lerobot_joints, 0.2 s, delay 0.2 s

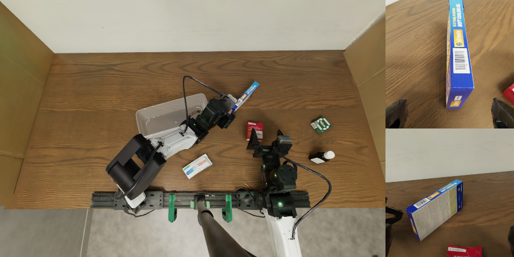R joints 5 0 1 -6 4 6, 245 -246 180, 99 0 -10, -1 -99 -11, 94. L joints -46 108 61 16 0 -1, 370 -118 124, 61 -60 -52, -70 -71 0, 66. Camera 42 19 838, 32 1 -95, 0 -100 -1
{"right_j1.pos": 4.6, "right_j2.pos": 0.0, "right_j3.pos": 0.7, "right_j4.pos": -5.7, "right_j5.pos": 3.7, "right_j6.pos": 5.6, "right_grip.pos": 100, "left_j1.pos": -45.9, "left_j2.pos": 108.0, "left_j3.pos": 61.4, "left_j4.pos": 16.4, "left_j5.pos": 0.0, "left_j6.pos": -0.5, "left_grip.pos": 70}

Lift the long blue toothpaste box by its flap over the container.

{"right_j1.pos": 4.6, "right_j2.pos": 0.0, "right_j3.pos": 0.7, "right_j4.pos": -5.7, "right_j5.pos": 3.7, "right_j6.pos": 5.6, "right_grip.pos": 100, "left_j1.pos": -46.5, "left_j2.pos": 110.5, "left_j3.pos": 66.8, "left_j4.pos": 10.2, "left_j5.pos": -0.8, "left_j6.pos": -1.1, "left_grip.pos": 69}
